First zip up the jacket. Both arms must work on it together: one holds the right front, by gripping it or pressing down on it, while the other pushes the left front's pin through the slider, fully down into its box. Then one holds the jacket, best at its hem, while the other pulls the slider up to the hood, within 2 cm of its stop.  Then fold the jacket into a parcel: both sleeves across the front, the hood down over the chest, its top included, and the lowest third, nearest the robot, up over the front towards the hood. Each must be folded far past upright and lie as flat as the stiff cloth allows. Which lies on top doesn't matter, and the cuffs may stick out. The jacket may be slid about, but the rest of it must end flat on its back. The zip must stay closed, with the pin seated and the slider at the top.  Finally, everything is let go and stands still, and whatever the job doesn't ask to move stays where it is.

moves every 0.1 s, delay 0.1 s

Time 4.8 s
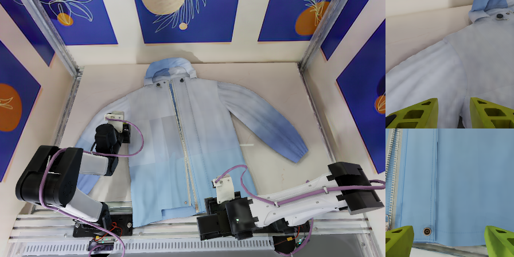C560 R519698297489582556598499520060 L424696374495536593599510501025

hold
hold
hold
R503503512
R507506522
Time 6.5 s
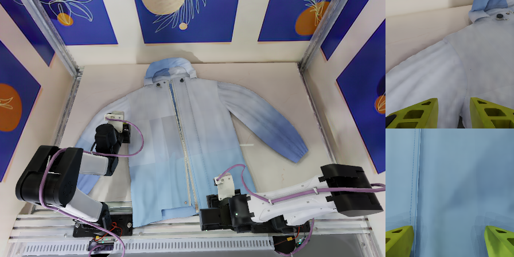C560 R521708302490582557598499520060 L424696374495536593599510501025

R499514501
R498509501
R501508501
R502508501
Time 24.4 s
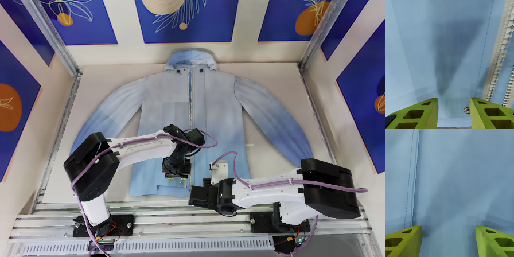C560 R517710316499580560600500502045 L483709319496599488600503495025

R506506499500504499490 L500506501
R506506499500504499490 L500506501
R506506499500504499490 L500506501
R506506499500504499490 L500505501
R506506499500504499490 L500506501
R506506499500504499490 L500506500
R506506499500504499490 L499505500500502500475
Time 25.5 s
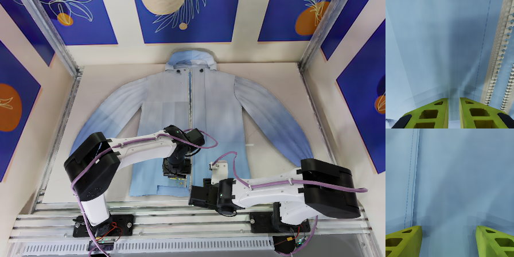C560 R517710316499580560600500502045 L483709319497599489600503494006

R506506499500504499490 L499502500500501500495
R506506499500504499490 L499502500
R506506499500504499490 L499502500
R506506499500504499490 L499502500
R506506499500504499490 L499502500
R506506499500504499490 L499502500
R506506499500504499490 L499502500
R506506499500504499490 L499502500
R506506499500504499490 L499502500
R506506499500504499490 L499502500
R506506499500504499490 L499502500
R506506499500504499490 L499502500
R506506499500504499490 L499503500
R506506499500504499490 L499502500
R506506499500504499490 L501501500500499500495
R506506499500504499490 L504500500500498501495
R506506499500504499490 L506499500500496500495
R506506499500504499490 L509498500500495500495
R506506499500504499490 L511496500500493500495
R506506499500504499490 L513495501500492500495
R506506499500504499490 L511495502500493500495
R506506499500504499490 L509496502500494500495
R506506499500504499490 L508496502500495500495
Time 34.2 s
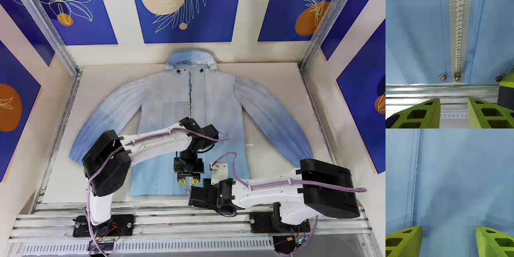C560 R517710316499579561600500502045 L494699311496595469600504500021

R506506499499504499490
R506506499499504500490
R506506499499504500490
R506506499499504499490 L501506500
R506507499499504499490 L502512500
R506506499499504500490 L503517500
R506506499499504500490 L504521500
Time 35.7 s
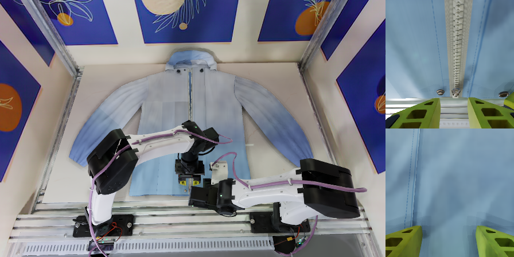C560 R517710316499579561600500502045 L494705312496595468600504500021

R506506499499504500490 L502517499
R506506499499504500490 L502518499
R506506499499504499490 L501515498
R506506499499504499490 L502511498
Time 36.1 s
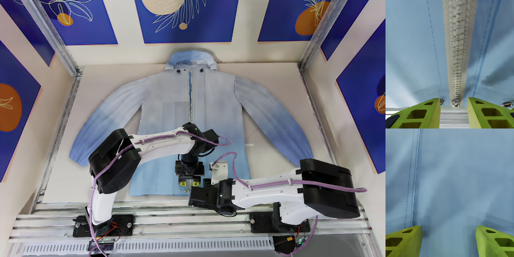C560 R517710316499579561600500502045 L494708312496595468600505500021

R506506499499504499490 L502509499
R506506499499504500490 L501508498
R506507499499504499490 L501508498
R506506499499504499490 L501508498501500499479
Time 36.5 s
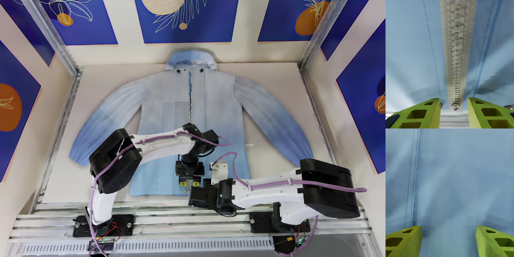C560 R517710316499579561600500502045 L494709312496595468600504500021

R506506499499504499490 L501506498500499499479
R506506499499504499490 L497506499501499501493
R506506499499504499490 L497506500501500501494
R506506499499504499490 L497506499501500501494
R506506499499504499490 L497506500
R506506499499504500490 L497506500
R506506499499504499490 L497506500
R506507499499504499490 L497506500
R506506499499504500490 L497506500
R506506499499504500490 L497506500
R506507499499504499490 L497506500
R506507499499504499490 L497506500
R506506499499504499490 L497506500
R506506499499504499490 L497506500
R506506499499504499490 L497506500
R506506499499504500490 L497506500
R506506499499504500490 L497506500
R503503500500501500490 L497502503
R500500500500499500490 L496499506503499501494
R500501500 L497498519509499501494
L497497531515499501494
L497496545519499501494
L498496560524499501494
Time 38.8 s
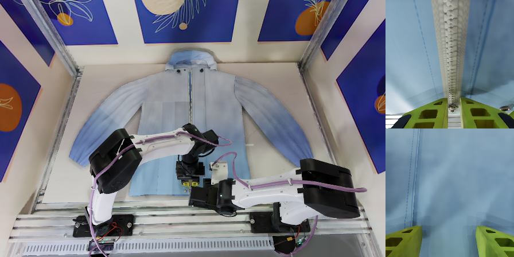C560 R517710316499579561600500501045 L495709312498595468600502500007

L498495568527499501494
L498495573527500501494
L498495574525501501494
L498496571523502502494
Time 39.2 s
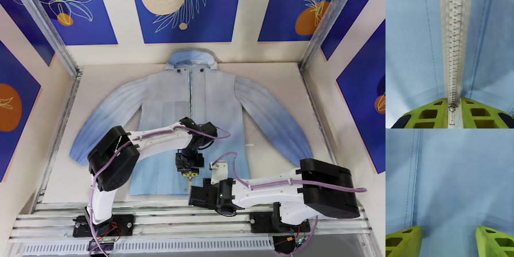C560 R517710316499579561600500501045 L495708323498598480600502502007

L498496572522502502494
L498496572522502502494
L498496568521502502494
R501500499 L497496568521501502494
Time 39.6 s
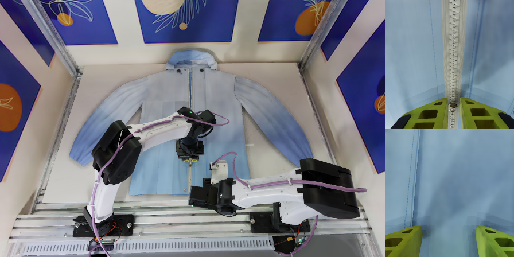C560 R517710316499579561600500501045 L495708338499600492600502503007

R501499499 L497496568521501502494
R501499499498499499490 L496496566520501503494
R501498498 L496496568521501503494
R501497496497499499490 L496496569522501503494
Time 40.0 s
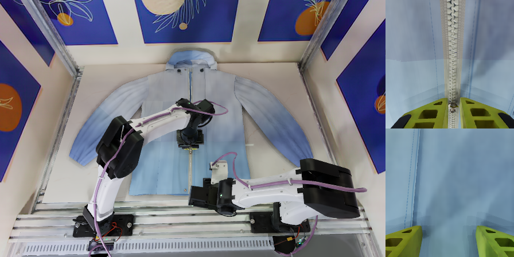C560 R517710316499579561600500501045 L495707351499600502600501503007

R501497496497499499490 L496497563520501503494
R501493490494499499490 L495497564521500503494
R501490485492499499490 L495497565522500503494
R501483477488500499490 L495496565524500503494
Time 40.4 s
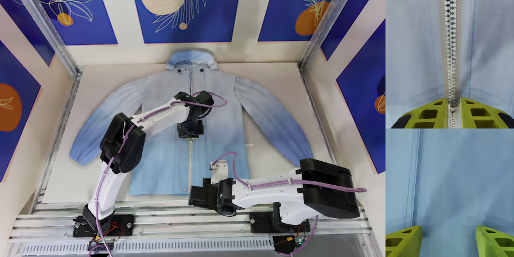C560 R517710316499579561600500501045 L495707363499599513600501502007

R502478470484500499490 L495495565525499503494
R503474463481500499490 L495494562525499503494
R505474457480499499490 L495493561525499503494
R507475453480498498490 L495492559526498502494
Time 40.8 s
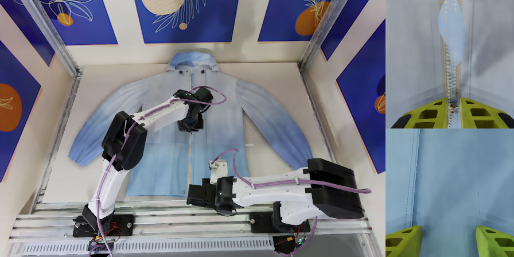C560 R516706312499584554600501499045 L495708373499597525600501501007

R507476450480498498490 L495490559527498502494
R506479448483498498490 L494490558528497502494
R505482446486499499490 L493491556528497502494
R505486445488499500490 L493491556528496502494
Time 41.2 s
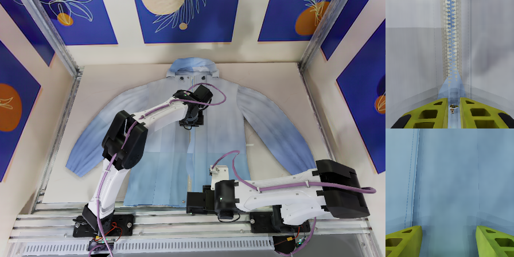C560 R516702304500589545600500500045 L496707381499593537600501499007

R504488446490499501490 L493490555527496501494
R502489449491500501490 L492491554525496501494
R500489452492500501490 L492491555525496501494
R498489457492501501490 L493492559525496501494
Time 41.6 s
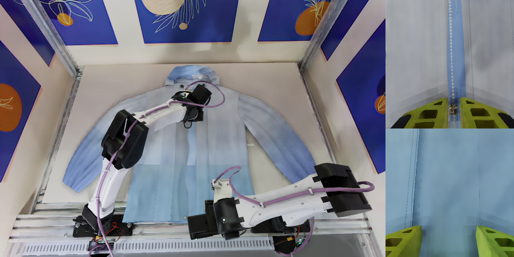C560 R518701290500591542600499502045 L495707391499584554600501500007

R498490461493501501490 L494492561525496501494
R498490468493501501490 L494492565524497501494
R498490472493501501490 L493492567522497502494
R498490477493500501490 L493493555518497502494
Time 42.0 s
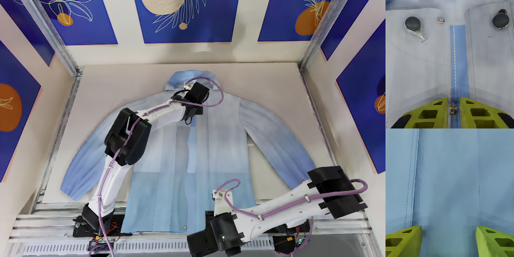C560 R518701283501591542600499501045 L496706404499574568600500500007

R497490479493500501490 L492493551516497502494
R497490481493500501490 L492494549515497502494
R497490482493500501490 L492494547514496502494
R497490483493500501490 L491494541513496501494
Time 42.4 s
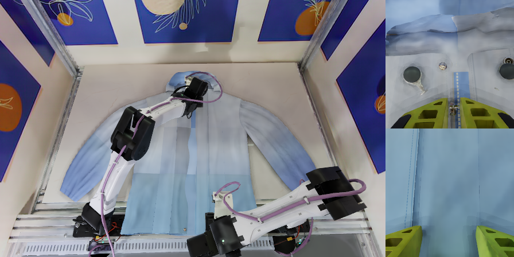C560 R518701281501591542600499501045 L496706416499566575600501500007

R498490483493500501490 L491494528510496501494
R498491485494499501490 L491495521508496501494
R499494491496499501490 L491495517507496501494
R499496496 L491495517507496501494
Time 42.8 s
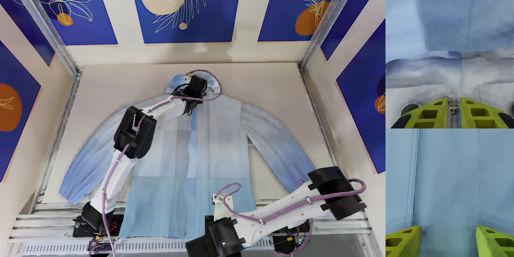C560 R517699278501593537600499500045 L496706421499563578600501500007

R499498498 L491495516507496501494
R499498499 L491494516507496501494
R499498499 L491495511506497501494
R499498499 L491495504504497501494
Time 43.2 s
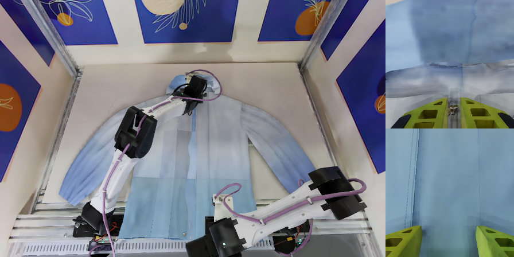C560 R518699277501593537600499500045 L496706422499561579600501500007

L491495502504497500524
L491496502503497500524
L490496501502497501518
R501501503 L492496500501497501500
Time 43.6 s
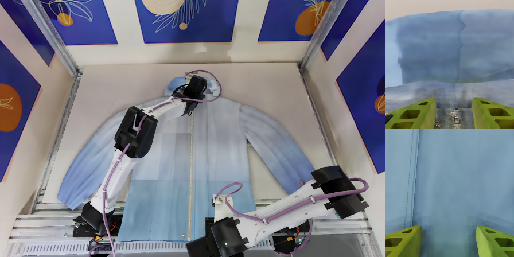C560 R517698275499594533600500501045 L495706424498559581600501502030

R500500507504501500490 L498495498
R500500507504501500490 L504495495
R500500507504501500490 L505485489500505506506
R501500507504501499490 L503475483500509512505
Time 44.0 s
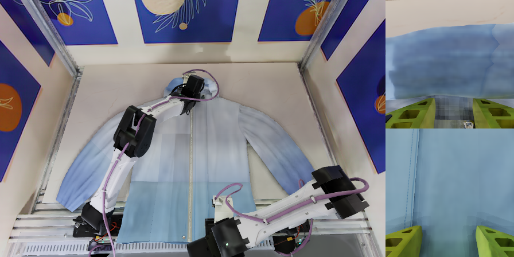C560 R517699275499595532600501502045 L492706425496558581600502504032

R501500506504501499490 L501464480499513517508
R501500507504501499490 L501455478498516520506
R501500507504501499490 L501448481498516520507
R501500506503501499490 L500443486500516517500
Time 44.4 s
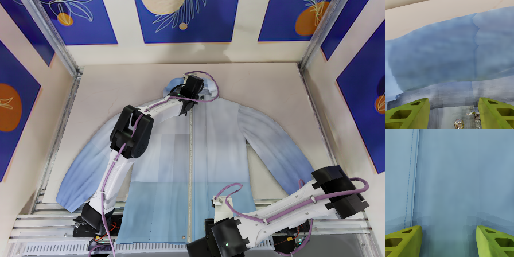C560 R517698275499595532600501502045 L490704421494560580598518494042

R501500505503500499490 L500443489501514514500
R501500505503500499490 L500447491501512511500
R501500504 L499453493501510509500
R501500503 L500458495501509506500
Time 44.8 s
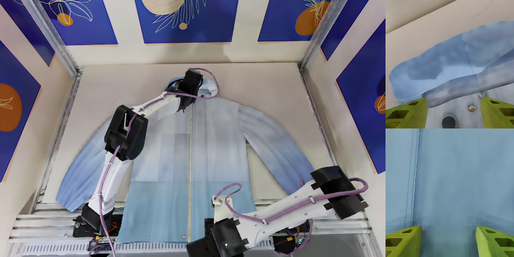C560 R517699275499594534600500502045 L489696419494561579593532482044

R501499502 L501457496502508504500
L503453497503507502500
L504450499503507500500
L503448500504506500500
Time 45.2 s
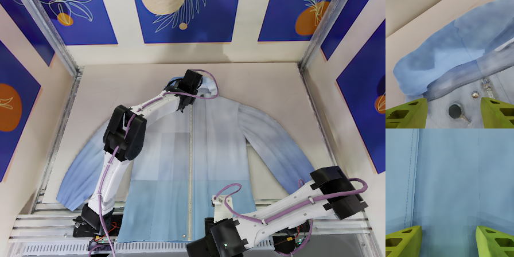C560 R517699276499594535600500502045 L488696417493563578589540476044

L503448501504506499500
L503451501504517513534
L504453501504529527534
L505455502503538538517
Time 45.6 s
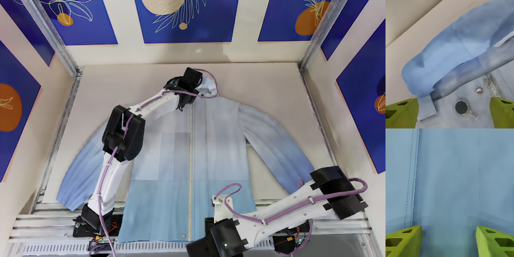C560 R517699276500594535600500502045 L488693417493563577581549467069

L505456502503543544500
L505457502503546547500
L505457502503547549500
L505457502504535534500
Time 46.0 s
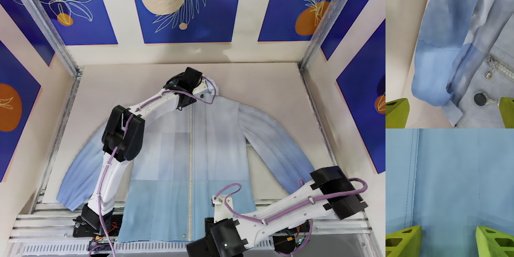C560 R517699276500594535600500502045 L488693416495564577533574441078

L505457502504523519500
L505457502505512506500
L505457502505507500500
L505457502505505497500
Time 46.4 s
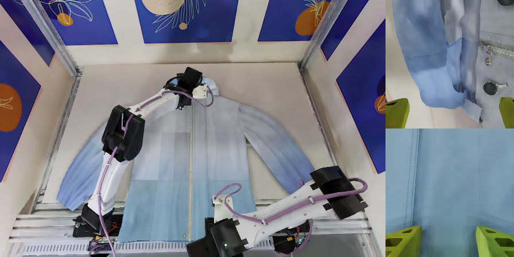C560 R517699276500594535600499502045 L488693416496564577500577436078

L505457502505503495500
L505460502505502494500
L505470502504501495500
L503487501502501497500
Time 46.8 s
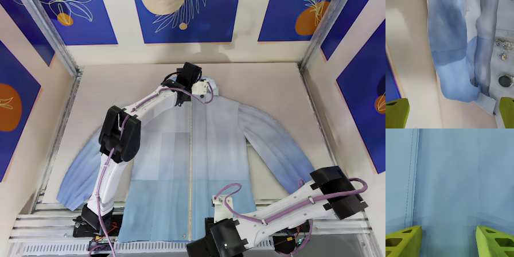C560 R517699276500594535600499502045 L489684417499561580500580439078

L502504499
L500513498
L499513499
L499513499
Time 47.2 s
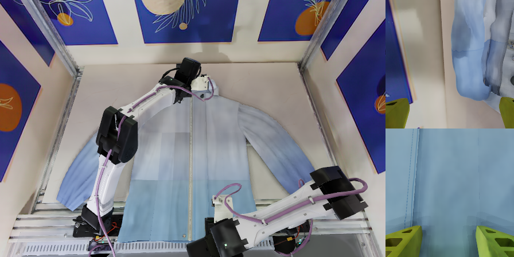C560 R517699276500594535600499502045 L490679417501559581501581441078

L499513499
L499512499
L499512499
L499510499
L499509500
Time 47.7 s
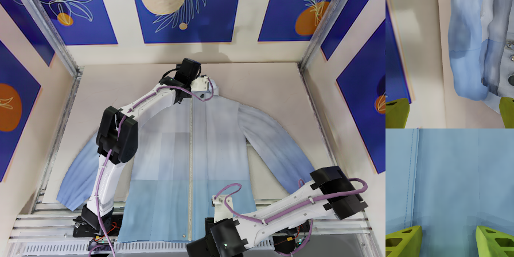C560 R517699276500594535600499502045 L490680417501559580501580441078

L500507500
L500505501
L500504501
L500505501
L501504501
L500504501
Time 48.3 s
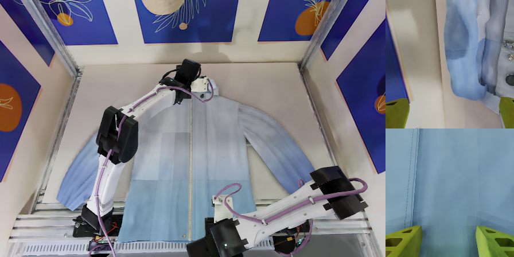C560 R517699276500594535600499502045 L490681417501560580500580440078

L501502501
hold
L501498501
L501498501
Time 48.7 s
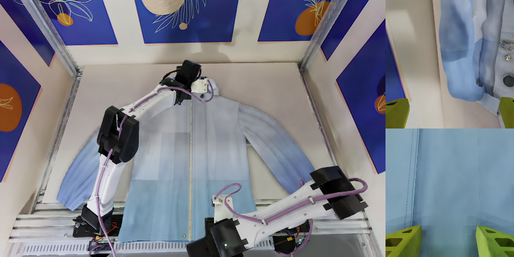C560 R517699276500594535600499502045 L490683417501561580500580439078

L501498501
L501498501
L501498501
L501498501
L500498501
L501498501
L499503512499500499500
L498508523
L496511532498500500500
L493514531496501501500
L494516523495502501500
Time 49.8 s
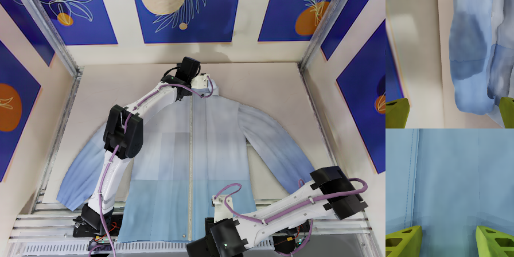C560 R517699276500594535600499502045 L489685425501559580502580441078

L496517516495503502500
L499519505495503502493
L502521499496503502493
L502522496496502501491
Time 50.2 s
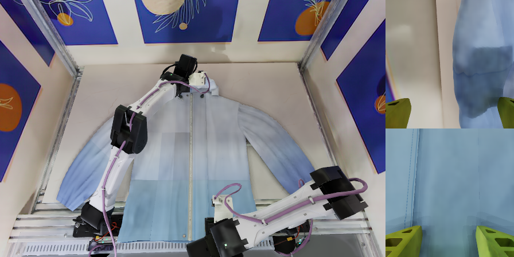C560 R517699276500594535600500502045 L487691432501561579502579439073

L501524496497501501495
L502519497
L502515497
L502508490
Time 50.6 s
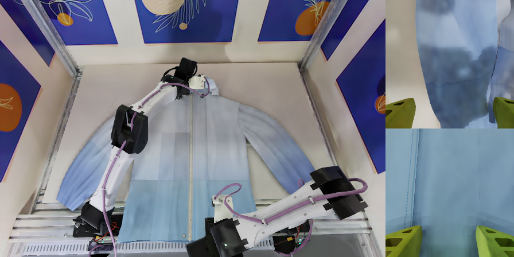C560 R517699276500594535600500502045 L487696431500563578501578437067

L502504482
L503498475
R502501501 L501491468
R502501502 L501493465497501501493
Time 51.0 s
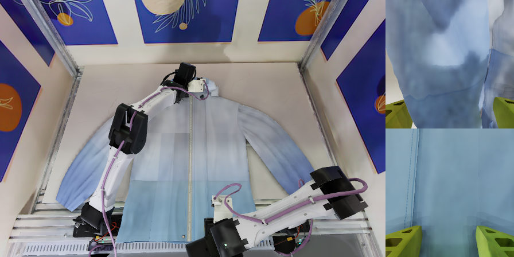C560 R517698276499594534600500502045 L486698430501561579502579439067

R502501502 L502496464496501501493
R502501502 L502499464495500502491
R502501502 L503503463494500502495
R502501502 L502504468494500502482
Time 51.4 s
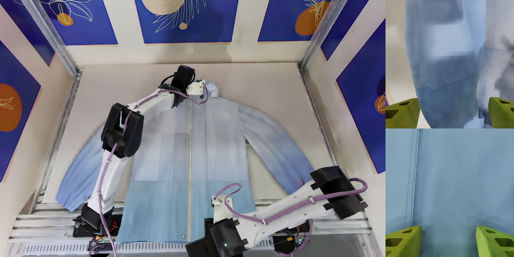C560 R517698275499594534600500502045 L486695424503559581502581441057

R502501502 L502505473493500503484
R502501502 L502508477492500503476
R502501502 L502512478492500503484
R502501502 L501514478491500504489
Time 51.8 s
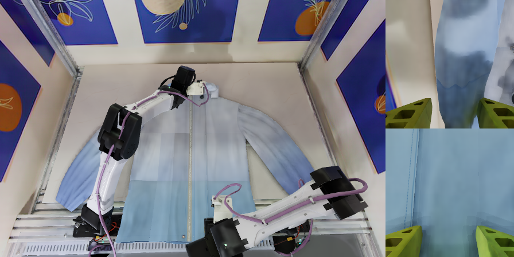C560 R517698275499594534600500502045 L486692422503556582503582443036

R502501502 L501514478491500504490
R502501502 L502514478491501503490
R502500502 L502514478491501503490
R502500502 L501514478491501504490
R502500502 L502513482492501503490
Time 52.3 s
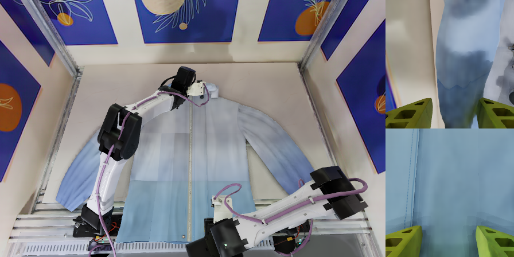C560 R517699276499594534600500502045 L486692421502557582504582443035

R502500502 L501513486493501503467
L497502498498500501475
L496497504500499499477
L496497503499500499478
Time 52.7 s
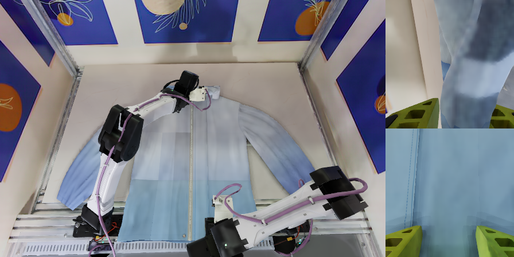C560 R517699276500594535600500502045 L488696416501562578500578438023

L496498502499500500478
L498487499503500500490
L500477495506500500490
L499473487510500500490
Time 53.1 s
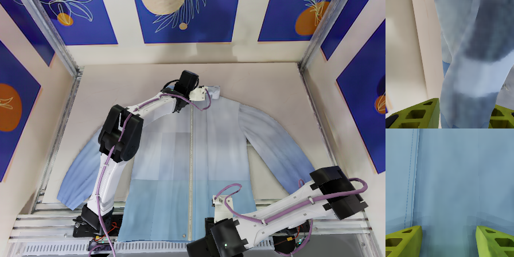C560 R517699276500594535600500502044 L488695416501562578500578438022

L497471481513500500490
L500473477517500500490
L502474478519500501490
L502477480521500500490
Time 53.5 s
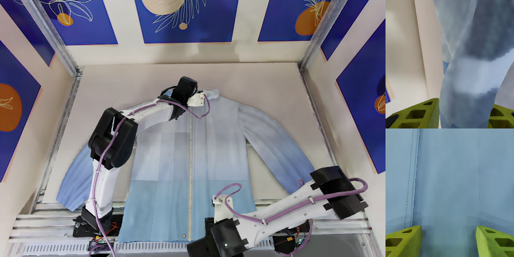C560 R517699276499594535600500502044 L487693406501559581501581441022

L502476482522500500490
L502471493520500499490
L501466498520499499490
L502461501521498499490
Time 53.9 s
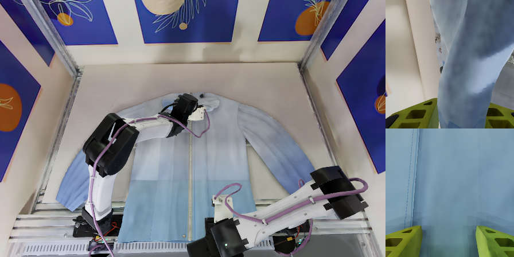C560 R517699276499594535600500503044 L487699396502556583499583444022

L502462498521498499490
L503463500519499499490
L502465501517499499490
L502467501516499499490
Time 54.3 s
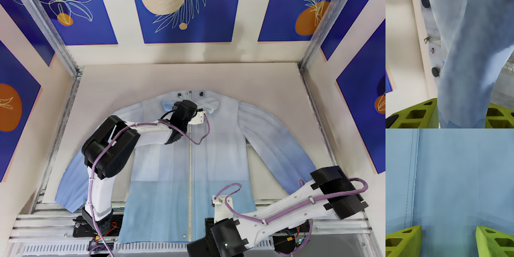C560 R517699276499594535600500503044 L486699394502549587499587451022

L503469500515499499490
L504471499514499499490
L504473497513499499490
L504476495512499499490
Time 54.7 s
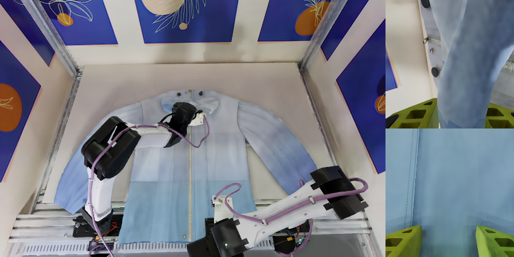C560 R517699276499594535600499503044 L486698393502545589500589455022

L504477495511499499490
L504478496509499499490
L504479497508499499490
L504480497508499499490
